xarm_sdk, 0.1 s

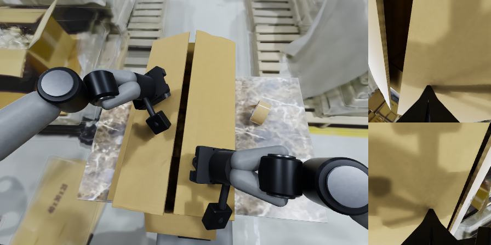R 296 -4 310, 22 54 -81, -7 84 54, 0. L 484 84 308, 42 -39 -82, -24 83 -51, 0. Camera 212 -12 729, 40 9 -91, 7 -99 -7
right.set_servo_cartesian([296.3, -3.7, 310.2, 146.3, 12.9, 176.3])
right.set_gripper_position(0)
left.set_servo_cartesian([483.7, 83.8, 307.9, -148.2, 14.5, -155.1])
left.set_gripper_position(0)

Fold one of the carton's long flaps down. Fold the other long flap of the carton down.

right.set_servo_cartesian([297.4, 3.3, 294.7, 146.1, 13.6, 176.2])
left.set_servo_cartesian([484.4, 76.0, 294.4, -148.0, 15.2, -155.3])
